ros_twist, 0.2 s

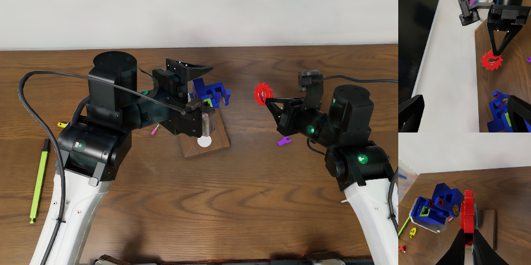R 368 -131 319, 69 57 -44, 36 -80 -48, 7. L 332 20 442, 45 -83 -32, -60 -1 -80, 78. Camera 50 42 932, 38 -1 -93, -3 -100 0

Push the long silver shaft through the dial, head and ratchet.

right_twist: {linear: {x: -0.148, y: 0.159, z: -0.135}, angular: {x: -0.69, y: 0.41, z: -0.20}}
right_gripper: {position: 0.000}
left_twist: {linear: {x: -0.031, y: 0.063, z: 0.021}, angular: {x: -0.01, y: 0.02, z: 0.02}}
left_gripper: {position: 0.078}
